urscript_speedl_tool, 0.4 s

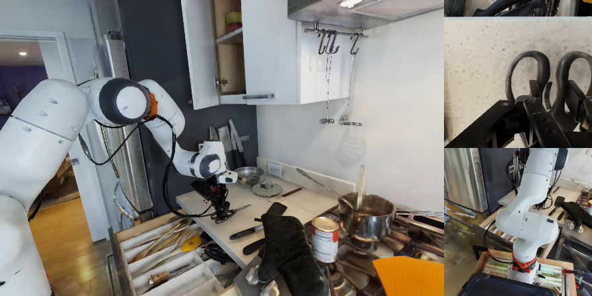R -51 523 861, 0 100 1, -53 -1 85, 30. Camera 566, -2 24 97, 100 9 0

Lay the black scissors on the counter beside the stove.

speedl(in_tool([-0.007, 0.003, 0.020, 0.00, 0.00, 0.00]), a=5)
rq_move(254)
